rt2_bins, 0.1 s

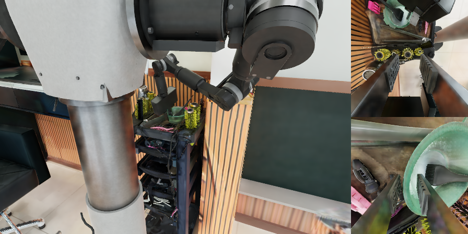R 483 22 44, 32 -3 -95, 89 -32 32, 24. L 488 178 258, 0 -17 -99, -100 0 0, 31. Camera -393 -384 462, 85 35 -40, 38 -92 -1

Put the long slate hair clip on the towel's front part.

0 128 128 128 128 128 128 178 128 128 128 128 128 128 154
